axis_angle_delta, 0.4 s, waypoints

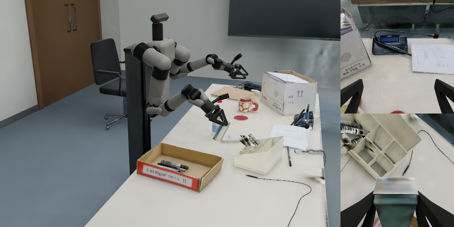R 492 -331 214, 74 2 -67, 39 -83 40, 46. L 479 334 284, 93 1 -37, 1 -100 0, 89. Base. Camera 799 -1947 858, -32 88 -34, 94 34 0

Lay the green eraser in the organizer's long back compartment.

right position: 3.4 3.6 1.5; rotation: 0.81 -0.11 -0.58 24.2; gripper: 3.6
left position: 0.0 0.1 -0.1
base: 0.0 0.0 0.0
